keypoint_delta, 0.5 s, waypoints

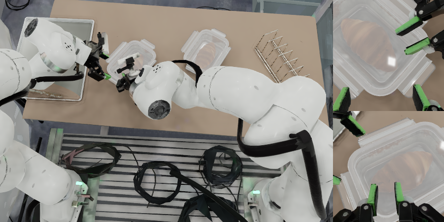R -136 1038 567, -37 63 68, 88 0 48, 22. L -215 1042 599, 54 84 8, 15 0 -99, 80. Camera 1114, 1 93 37, 100 -1 0

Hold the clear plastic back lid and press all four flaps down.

R500508499497501498505501502 L493521501501499495502499504
